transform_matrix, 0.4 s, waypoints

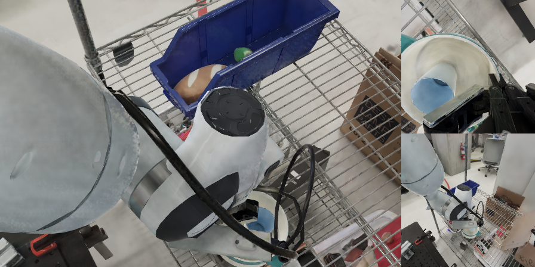R 541 37 56, -3 1 -100, -80 60 3, 5. Camera 388 -187 825, 25 43 -87, 87 -49 0
matrix: -0.596 -0.803 -0.030 0.541 -0.803 0.595 0.013 0.037 0.007 0.032 -0.999 0.056; gripper: 0.005

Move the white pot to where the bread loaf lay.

matrix: -0.603 -0.798 0.000 0.588 -0.798 0.603 -0.003 0.114 0.002 -0.001 -1.000 0.081; gripper: 0.000
